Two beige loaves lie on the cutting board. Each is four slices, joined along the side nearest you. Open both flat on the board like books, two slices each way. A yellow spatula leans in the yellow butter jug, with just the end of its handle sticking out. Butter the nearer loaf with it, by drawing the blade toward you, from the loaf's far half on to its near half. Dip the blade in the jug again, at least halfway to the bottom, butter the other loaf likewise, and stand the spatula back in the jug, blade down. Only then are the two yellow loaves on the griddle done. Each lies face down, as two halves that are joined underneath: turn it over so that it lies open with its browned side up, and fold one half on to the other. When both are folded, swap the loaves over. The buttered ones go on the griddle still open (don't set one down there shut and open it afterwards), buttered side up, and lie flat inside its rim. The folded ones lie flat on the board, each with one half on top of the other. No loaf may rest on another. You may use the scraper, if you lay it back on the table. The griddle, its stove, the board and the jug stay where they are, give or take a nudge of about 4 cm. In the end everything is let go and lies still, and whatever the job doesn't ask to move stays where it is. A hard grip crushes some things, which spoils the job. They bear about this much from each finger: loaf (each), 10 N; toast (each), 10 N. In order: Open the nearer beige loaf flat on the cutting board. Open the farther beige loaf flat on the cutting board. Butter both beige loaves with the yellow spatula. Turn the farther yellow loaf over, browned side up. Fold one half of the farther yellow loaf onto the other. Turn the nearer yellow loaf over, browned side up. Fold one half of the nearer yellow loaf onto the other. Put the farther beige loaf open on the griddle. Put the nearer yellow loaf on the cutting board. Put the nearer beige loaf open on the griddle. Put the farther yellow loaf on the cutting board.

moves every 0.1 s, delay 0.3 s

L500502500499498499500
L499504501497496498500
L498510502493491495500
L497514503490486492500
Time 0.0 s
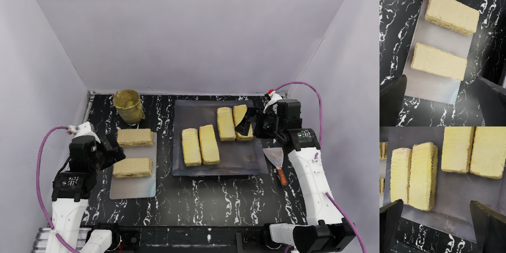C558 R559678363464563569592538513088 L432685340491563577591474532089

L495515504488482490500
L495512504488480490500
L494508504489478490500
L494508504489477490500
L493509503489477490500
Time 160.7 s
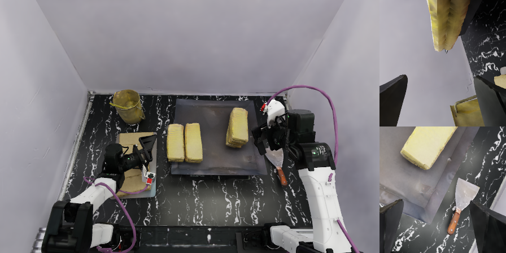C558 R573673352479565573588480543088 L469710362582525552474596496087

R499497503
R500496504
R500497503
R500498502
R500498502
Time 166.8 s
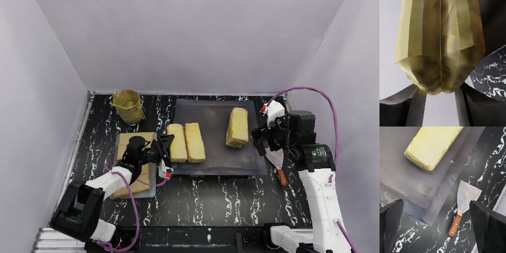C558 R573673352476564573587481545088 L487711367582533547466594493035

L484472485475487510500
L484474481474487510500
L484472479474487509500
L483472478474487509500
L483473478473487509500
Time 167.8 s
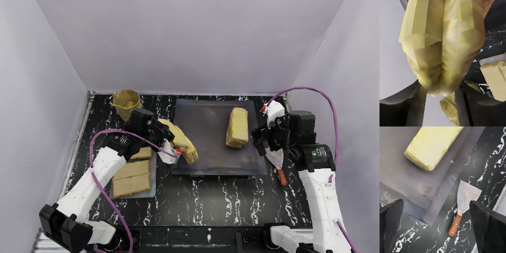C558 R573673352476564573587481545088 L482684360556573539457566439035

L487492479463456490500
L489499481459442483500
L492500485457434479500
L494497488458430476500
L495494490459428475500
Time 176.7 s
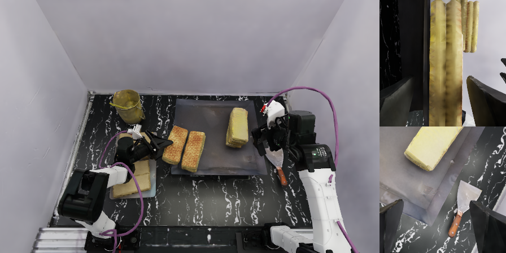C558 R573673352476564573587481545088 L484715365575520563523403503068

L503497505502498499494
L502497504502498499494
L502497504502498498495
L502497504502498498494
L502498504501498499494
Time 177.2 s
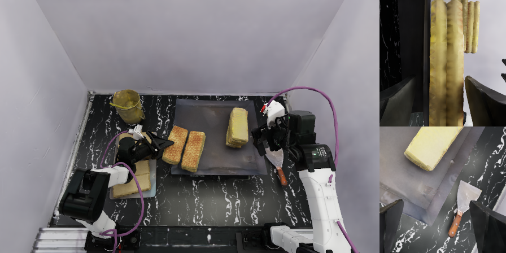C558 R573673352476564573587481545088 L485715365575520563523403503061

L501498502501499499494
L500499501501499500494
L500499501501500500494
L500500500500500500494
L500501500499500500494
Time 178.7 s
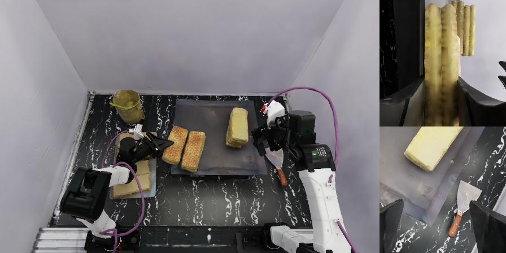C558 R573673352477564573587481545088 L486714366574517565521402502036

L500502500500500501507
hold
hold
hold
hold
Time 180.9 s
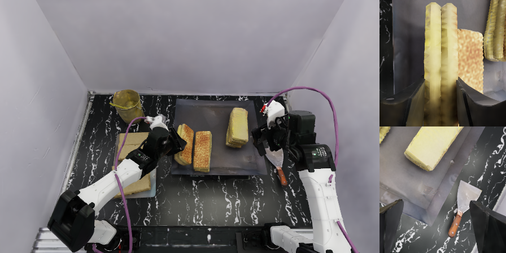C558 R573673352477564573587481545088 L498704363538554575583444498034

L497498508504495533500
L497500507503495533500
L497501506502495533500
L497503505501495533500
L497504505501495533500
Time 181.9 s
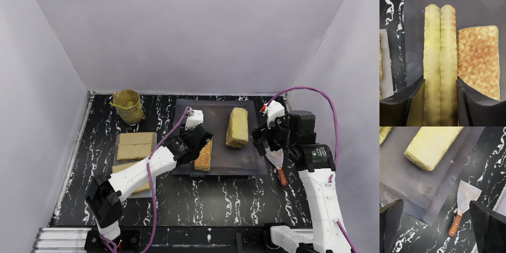C558 R573673352477564573587481545088 L507700364498560580599512493034

L500508503501495530500
L500506502501496524500
L499502501502497518500
L497498500502498510527
L497494501503498505527
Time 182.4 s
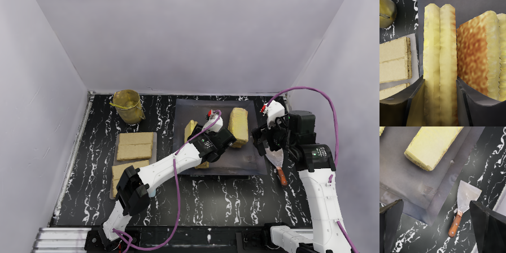C558 R573673352477564573587481545088 L510703365475554580587549495034

L497492502504498502521
L499496502503498500500
L500497503503498499500
L500497503504498499500
L500498503504498499500
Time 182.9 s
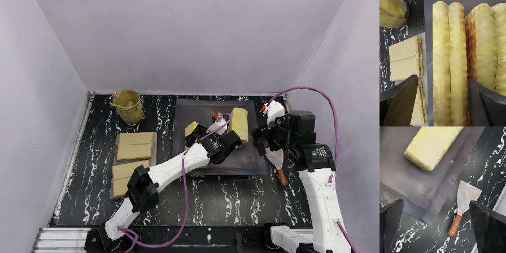C558 R573673352477564573587481545088 L510704364470552580582557494060

L504498503503498496505
L508499504503498493505
L518499504502498485516
L526500504501499478514
L534501504500499472520
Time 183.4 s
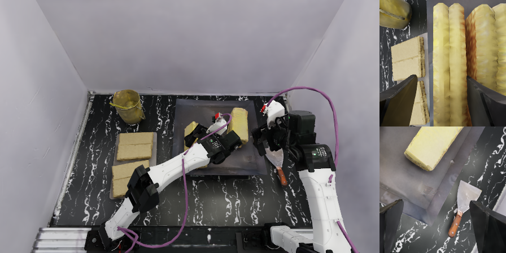C558 R573673352477564573587481545088 L510703364469551580582557495064

L539503503499500467511
L540503502499500464508
L538502502499501463500
L532498500498501464500
L526490498499501464500
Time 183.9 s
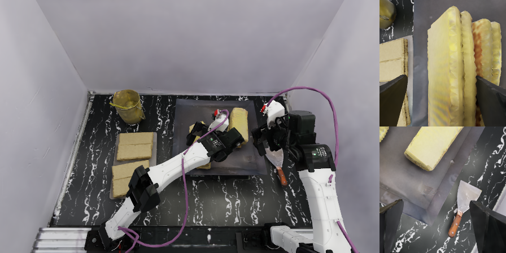C558 R573673352477564573587481545088 L518702366479555581593537498087

L507464495500501469500
L491444492501501475500
L482445493501501480500
L477456495501501486500
L476475496499501491500
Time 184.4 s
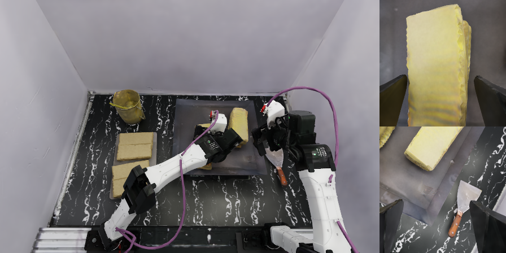C558 R573673352477564573587481545088 L523703364495561579599512497088

L481489497498501494500
L487494497498502495500
L489492497498503495500
L490487498499503494500
L490483499500503493500
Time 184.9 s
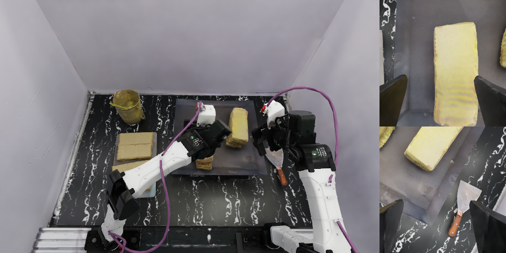C558 R573673352477564573587481545088 L516692363498559580600504500088

L489484499500503494500
L490486498500503494500
L493488498500503494500
L496490498500503495500
L498490499500503494500
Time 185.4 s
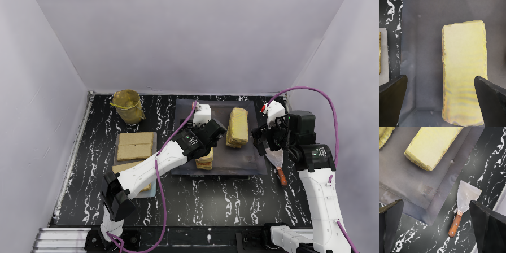C558 R573673352477564573587481545088 L512691363498560580600504500088

L499491499500503495500
L499491499500503494500
L499491499500502495500
L499491499501502495500
L500492500501501496500
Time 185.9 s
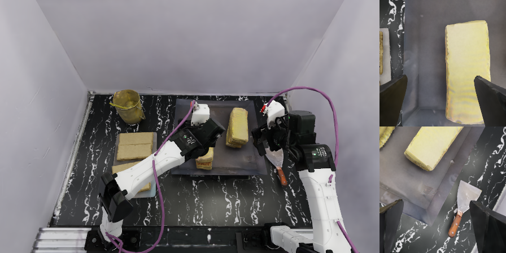C558 R573673352477564573587481545088 L511691363499561580600504499088

L501497500
hold
L501504500
L500504500
L500504500
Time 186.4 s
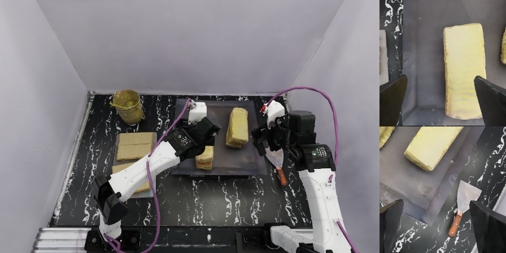C558 R573673352477564573587481545088 L511687363503560580600498497088

L500504500
L500504500
L500503500
L500503501
L500503500
L493504502500500499500
L485506503499500497500
L472508505499500493495
L462499507501500488495
L462490507503501484495
L465486508504502482494
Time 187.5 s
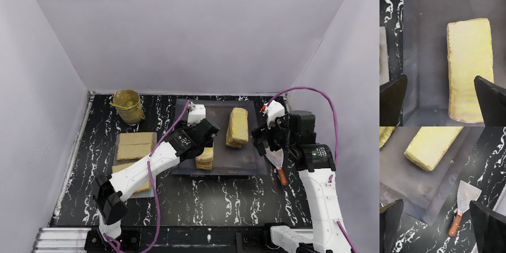C558 R573673352477564573587481545088 L507695363501563577600501498087

L470489509504503481495
L470496509503504482495
L479497507503505486500
L480496508503505486495
L479495508504506485494
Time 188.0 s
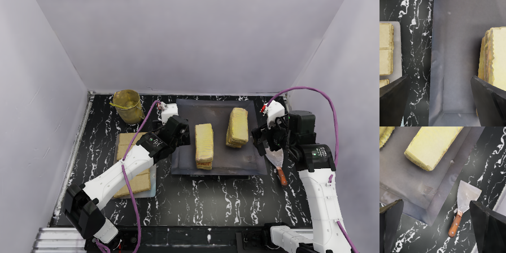C558 R573673352477564573587481545088 L489696365506563577599486503079

L472497508503505484495
L476495507503505487500
L479493508504505486494
L480494507505507486495
L473498507504506485500
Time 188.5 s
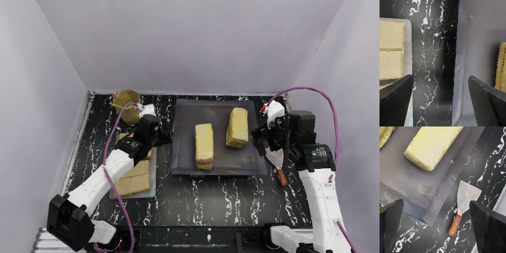C558 R573673352477564573587481545088 L471701368514564576596471507072

L477495506504505487500
R495501500 L479493507505506487495
R490501501 L480493507505508487495
R486502502500499499500 L473496507505508486495
R486502502 L476495507505506488500
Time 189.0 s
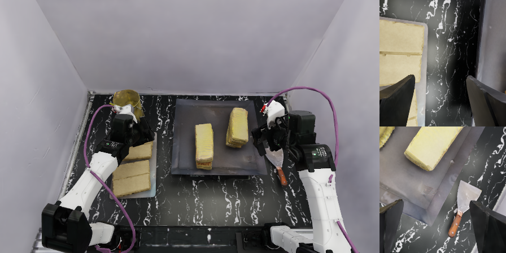C558 R573673352477564573587481545088 L459703371520562576591460509067

R478503505501498500495 L478497507505507488495
R471504508501498500495 L480500507504508487495
R462505510502498500494 L474504508504508486500
R468505509501499500494 L477507507502507488500
R468505510502500500494 L480512505502508488500
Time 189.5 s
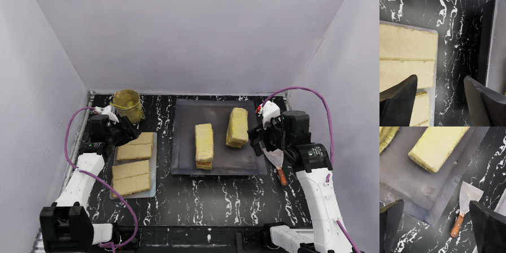C558 R569673352476565572586480547085 L445704373528558577584447509060

R466505511502501500494 L482513505503509488500
R458505512503500500494 L477516506504508486500
R463504510503500501494 L480514505503507489500
R465501511504500501494 L485519503503507488500
R465498512505501501494 L490522503504508488500
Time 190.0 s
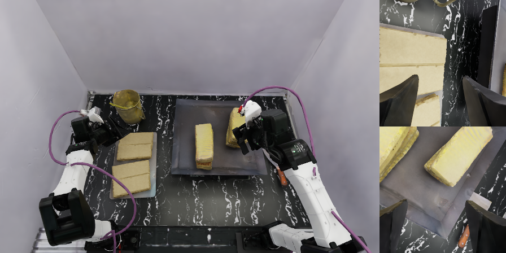C558 R553677354473566571583479552074 L431710375536553577575435510058

R457498513505500501494 L487528503505507487500
R461497511505499501494 L488524502504506489500
R462495512505500502494 L488524501504505489500
R463493512506501502494 L490522503506506489500
R456492513506500502494 L488528503506506487500
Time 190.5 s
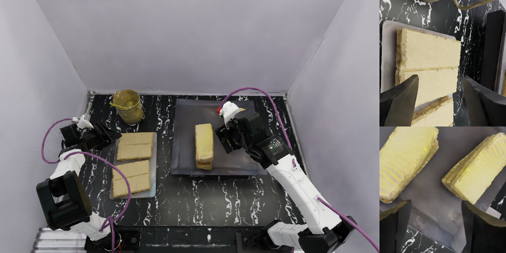C558 R538681357471566569580477555064 L421722376543550575565425512058

R461493510505499502494 L490526501504506488500
R461495510505500502494 L497514500504506491500
R461495511505500502494 L504498500506506495500
R453494511506499502494 L506490502507506498500
R460495509505499502494 L506491501506505498500
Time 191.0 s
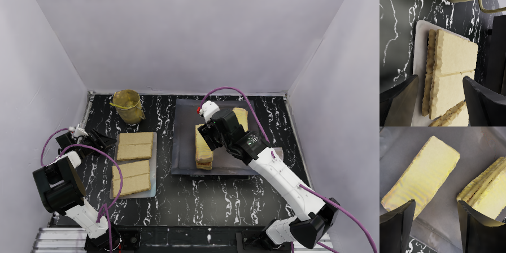C558 R525682360470565570579475557054 L415735376548545575555418514058

R461497509505499502494 L506493500505505498500
R461496509505500502494 L506493500504505498500
R454494511505499502494 L506495499503504498500
R460495508504499502494 L504496500502503498500
R460497507504499501494 L503498500
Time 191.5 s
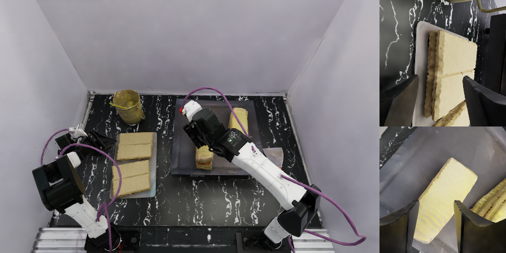C558 R512684362469564570577474558045 L415733376550542576555417509058

R461498506504499501494
R454496508504499501494
R463499504503499501494
R464504504502499500494
R466509503502499499494
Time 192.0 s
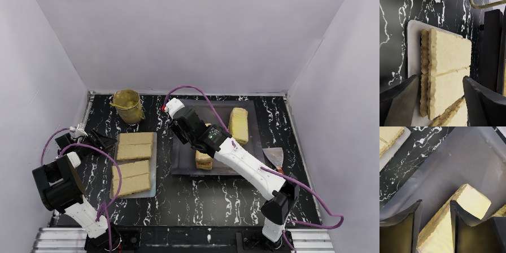C558 R495684367465561571575472560034 L416732376553539575554416505058

R459507507503498499494
R466507503502498499494
R470516503501498498494
R474522505501498498494
R470525509503498498494
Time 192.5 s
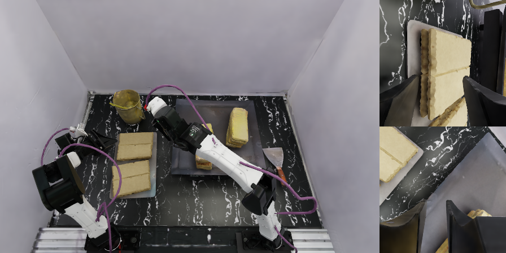C558 R480687370462559572573471562024 L416732376553539575554416505058

R474520507503498499494
R475522507504497500494
R476522508505497500494
R475525512506496501495
R478526509504496500495
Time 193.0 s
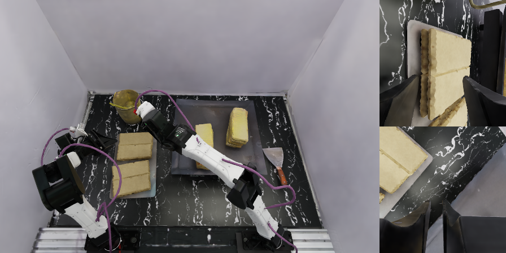C558 R472699373464562569571470564014 L416732376553539575554416505058

R482537507503496499495
R485541506503496499495
R485543506503495499500
R485534506503495500500
R488530504503495501500
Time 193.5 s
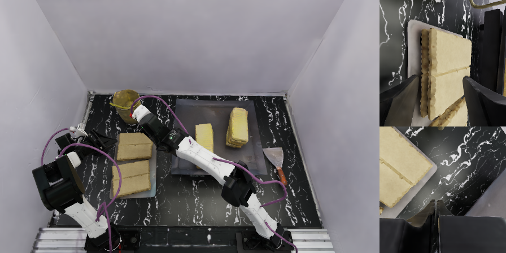C558 R467709377462559571569468564000 L416732376553539575554416505058

R491526502503495501500
R493524500503496501500
R493518500503496501500
R493513501503496502500
R494512501503496502500
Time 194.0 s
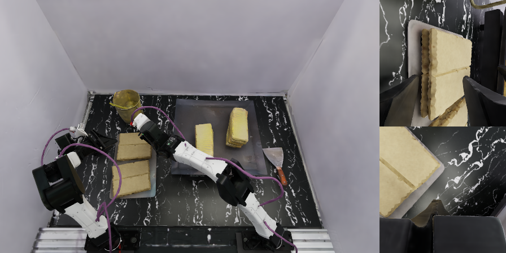C558 R466722378461560570567466567000 L416732376553539575554416506058

R495512500502497501500
R497511500502497501500
R497510501502497500500
R498513501
R498510500
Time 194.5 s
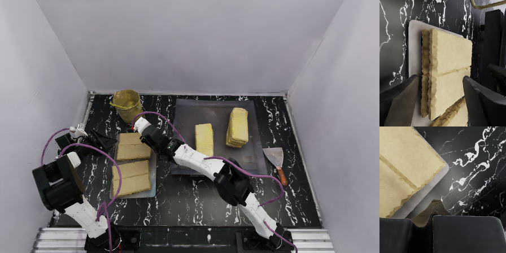C558 R465726378458558570566466567000 L416732376553539575554416506058

R498509500
R499509500
R499509499
R500509499
R500509499
